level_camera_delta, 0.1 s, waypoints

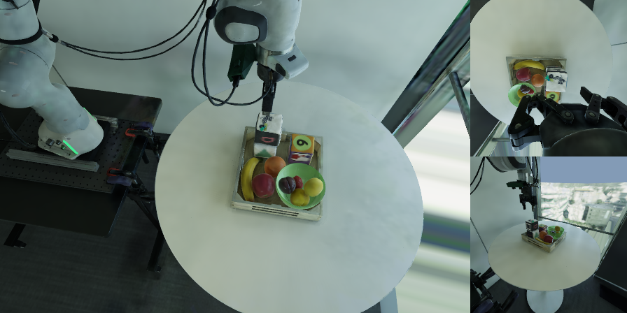R 99 625 561, 1 100 1, 14 -1 99, 88. Camera 874, 1 86 52, 100 -1 0

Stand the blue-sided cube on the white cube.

R487498499499503502501
